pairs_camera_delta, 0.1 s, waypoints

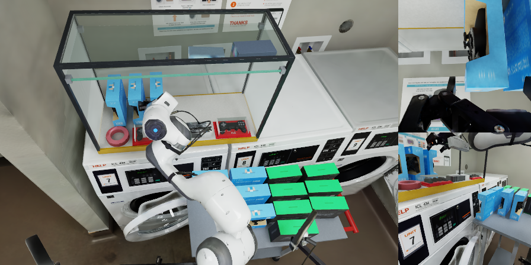R -183 -140 1079, -14 -39 91, -99 5 -13, 85. Camera 1028, 7 -58 -81

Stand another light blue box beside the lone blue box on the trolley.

position x=-1 y=-6 z=+7 rotation rx=+0.8 ry=+0.1 rz=+0.0 grip=-1
